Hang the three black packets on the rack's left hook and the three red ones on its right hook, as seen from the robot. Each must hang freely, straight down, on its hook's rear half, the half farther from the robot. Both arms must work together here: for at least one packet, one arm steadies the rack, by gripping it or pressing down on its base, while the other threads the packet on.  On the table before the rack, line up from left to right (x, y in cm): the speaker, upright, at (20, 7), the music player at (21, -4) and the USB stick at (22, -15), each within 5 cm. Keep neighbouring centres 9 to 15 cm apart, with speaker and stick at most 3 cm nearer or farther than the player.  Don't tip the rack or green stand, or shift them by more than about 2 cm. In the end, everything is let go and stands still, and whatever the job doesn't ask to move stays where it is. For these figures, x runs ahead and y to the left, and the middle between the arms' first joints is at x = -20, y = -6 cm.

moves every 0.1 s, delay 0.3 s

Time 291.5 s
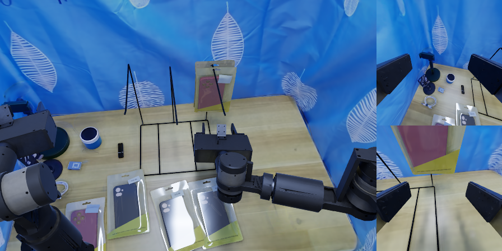C554 R522685382500546589600501499085e586631302 L403622350468542585593499536086e439655280

R495516457480497499500e501486503
R496513456481496498500e501487502
R496510456482495498500e501487502
R496507456483496499500e501488502
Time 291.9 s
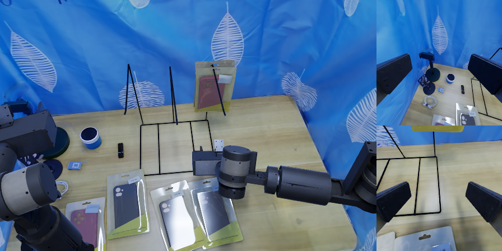C554 R520694365498571571600500504085e587624304 L403622350468542585593499536086e439655280

R496504458485496499500e501489501
R497502461486495499500e501490501
R499500465488495499500e502490501
R499499470490496499500e501492501
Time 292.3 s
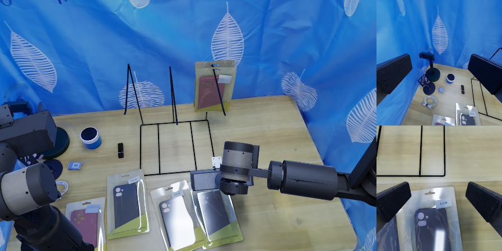C554 R518698346496587549599499511085e588619304 L403622350468542585593499536086e439655280

R499498476492497499500e500494500
R500498483494498500500e501496500
R500499491496499500500e501497500
R500500497e500499500
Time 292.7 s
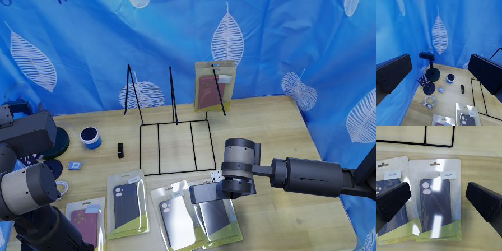C554 R518698332495594534598499517085e588616305 L403622350468542585593499536086e439655280

hold
hold
hold
hold
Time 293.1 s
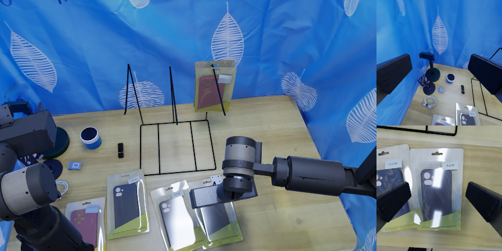C554 R518698329494596529598500519085e589615305 L403622350468542585593499536086e439655280

R499506502
R497511503500499500500
R497513503
R497513504500498500500
R496513504
R497510502
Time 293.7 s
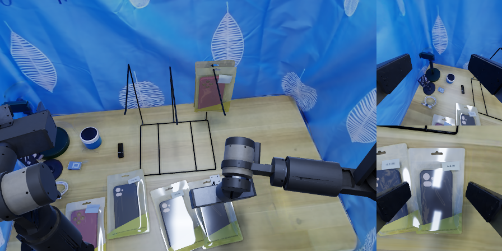C554 R518700330495596529598500519085e588616305 L403622350468542585593499536086e439655280

R499511500
R500513500
R500514500
R500510500
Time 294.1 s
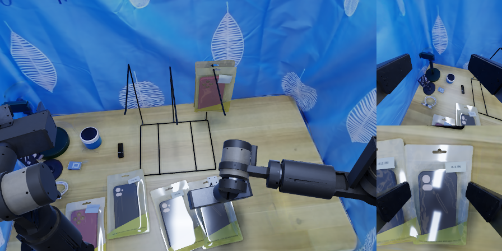C554 R517705331494596529598500521085e587619304 L403622350468542585593499536086e439655280

R499507500
R500505500e501509499
R500503500500500500493e501507499
R501502499500500500493
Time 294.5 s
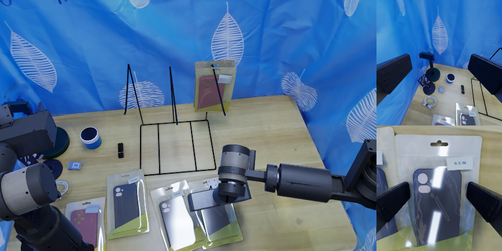C554 R517710331494596529598500521085e586622304 L403622350468542585593499536086e439655280

R500500500500500500486
R500500500500500500486
R500500500500500500486
R500500500500500500486
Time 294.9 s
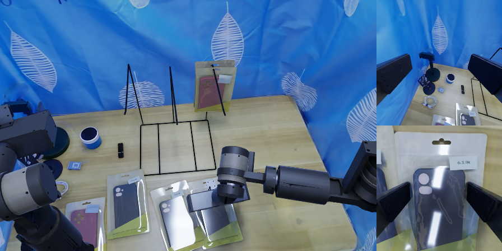C554 R516711331494595529598500521077e586624304 L403622350468542585593499536086e439655280

R500500500500500500493
R500500500500500500493
R500494500500500500493
R500488500
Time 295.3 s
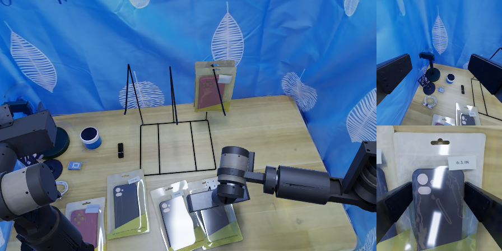C554 R516711331494595529598500522072e586624304 L403622350468542585593499536086e439655280

R500486500
R500486500
R500486500
R500485500
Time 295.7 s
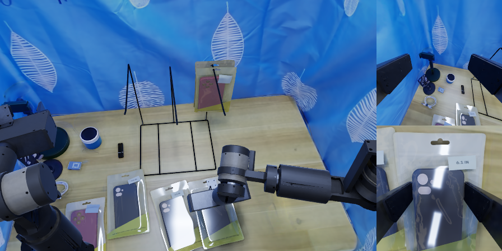C554 R516709331494596529598499522072e586622304 L403622350468542585593499536086e439655280

R500485500
R500489501
R500495501
hold
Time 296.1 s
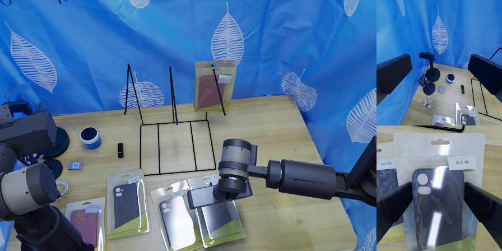C554 R516703331494596529598499521072e587619304 L403622350468542585593499536086e439655280

hold
hold
R501499500502499500490e501499500
R501495499505499501490e504497501
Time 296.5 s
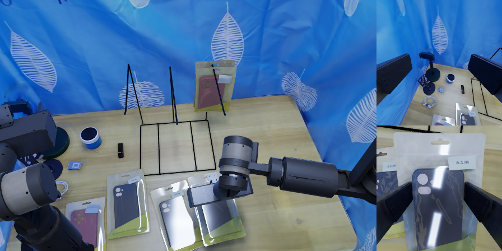C554 R516701331494595529598499521072e587618304 L403622350468542585593499536086e439655280

R501491498509498502490e507495501
R501487497513497503490e509492501
R501484494514496504490e510491501
R500483491513495506490e511491501
R498485489511495507490e511491500
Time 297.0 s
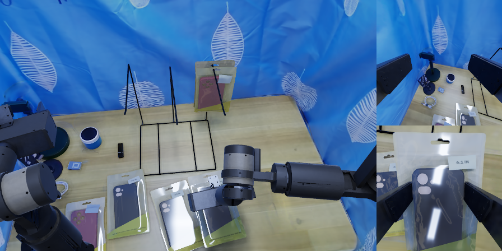C554 R516698330491592537597500523072e589616305 L403622350468542585593499536086e439655280

R498488489508496506490e508493500
R499492493505497503490e505496500
R500496497502499501490e502498500
hold
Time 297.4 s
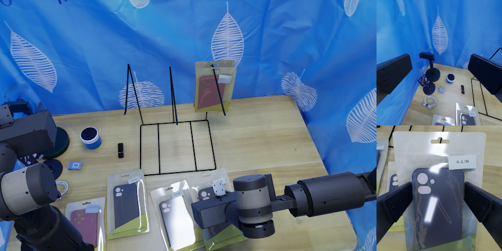C554 R516691326481583552596504529072e593613305 L403622350468542585593499536086e439655280

hold
hold
hold
R498500501501499501490e501501500
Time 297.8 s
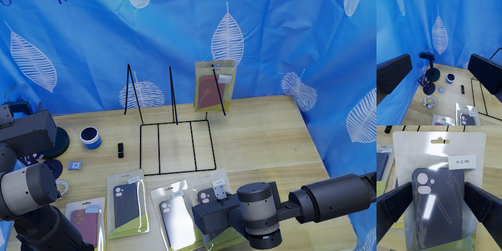C554 R515690324478581554595505531072e594612305 L403622350468542585593499536086e439655280

R493499504502498502490e500504500
R485497507504498504490e498508500
R477495509505497506490e496513500
R472493512506496507490e497516499
R467491514508495509490e496519499
R464488515510494510490e495522498
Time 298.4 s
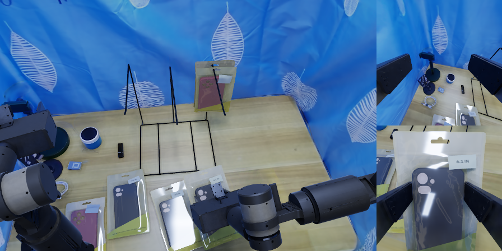C554 R512689327474578557594507533072e594614305 L403622350468542585593499536086e439655280

R463485516511495510490e494524497
R462482517512495510490e493526495
R463479516513495510490e493528494
R466477515514495510490e493528493
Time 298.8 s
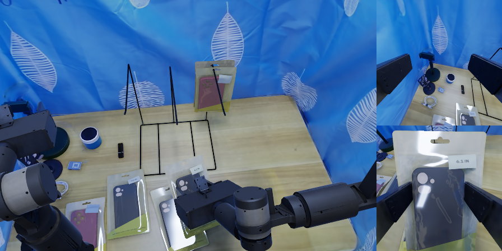C554 R498684334460566564590515542072e592622304 L403622350468542585593499536086e439655280

R469476515515496510490e493528491
R473475514515497509490e493528490
R477475512515497507490e493528488
R481475511515498506490e493527487
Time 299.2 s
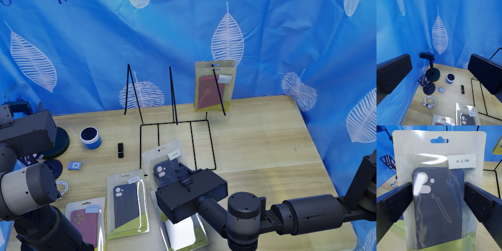C554 R482675341446545572584518552072e589634302 L403622350468542585593499536086e439655280

R485477509514499505490e493525487
R488479507514499504490e493523487
R491482505513500503490e493521487
R493484503512500501490e493519487
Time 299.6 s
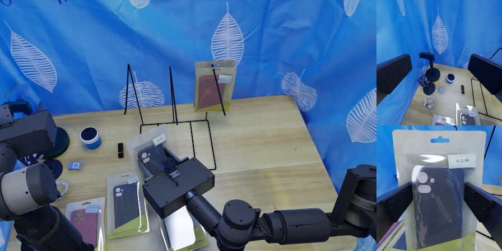C554 R473664346440522577580514558072e586645297 L403622350468542585593499536086e439655280

R494487502511500501490e494517488
R496490502509501501490e495514489
R497492500507501500490e496511491
R498494500505500500490e498507494
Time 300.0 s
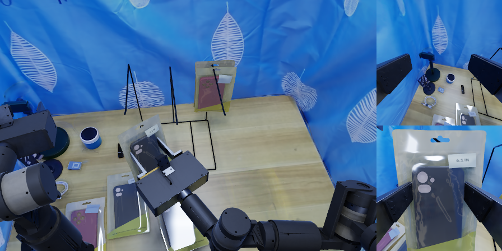C554 R469657348439505579579505561072e584654291 L403622350468542585593499536086e439655280

R499497500503500500490e500504497
Re500502499
hold
hold
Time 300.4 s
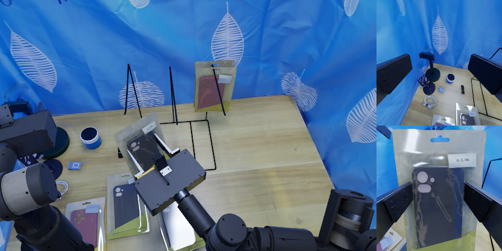C554 R468654348440497580580500560072e582658288 L403622350468542585593499536086e439655280

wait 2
R497499503
R494498505
R494498505
R494498504
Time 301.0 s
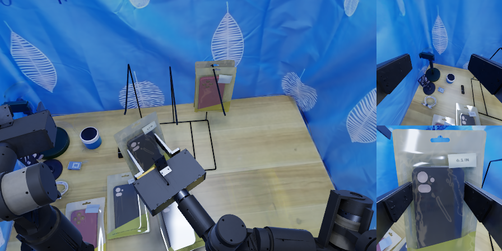C554 R468654348440496580580500560072e582658288 L403622350468542585593499536086e439655280

R495499504
R495499504
R495499504
R496498503
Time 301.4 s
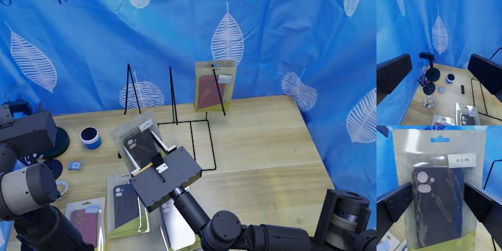C554 R466653350440497580580499560072e580657288 L403622350468542585593499536086e439655280

R497498503
R497499503
R497500502
R497499501
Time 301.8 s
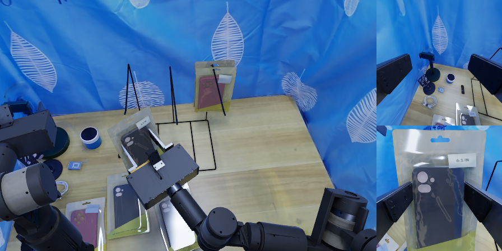C554 R464653352440497580580499560072e578657288 L403622350468542585593499536086e439655280

R497499501
R498499502
R498500502
R498500501e498504496
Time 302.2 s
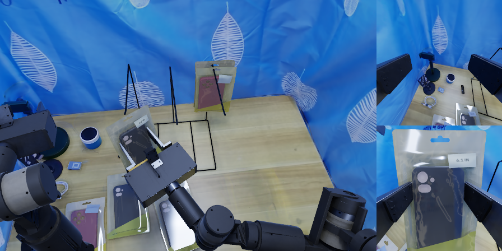C554 R463653353440497580580500560072e577656288 L403622350468542585593499536086e439655280

R498499501e498504496
R498500501
R498499501
R498500501
